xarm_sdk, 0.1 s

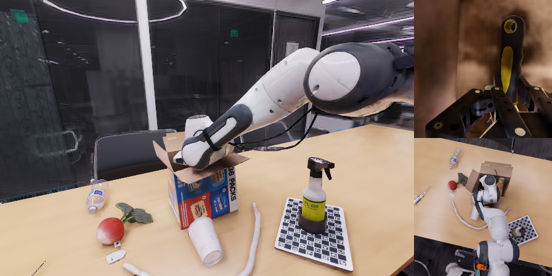R 724 197 36, 8 -3 -100, -99 -11 -7, 25. Camera 70 440 512, 88 -38 -30, -40 -92 -2
arm.set_servo_cartesian([723.7, 197.2, 36.1, -175.9, -2.0, -84.0])
arm.set_gripper_position(245)

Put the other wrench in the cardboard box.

arm.set_servo_cartesian([722.5, 196.3, 40.2, -175.8, -2.1, -84.1])
arm.set_gripper_position(0)
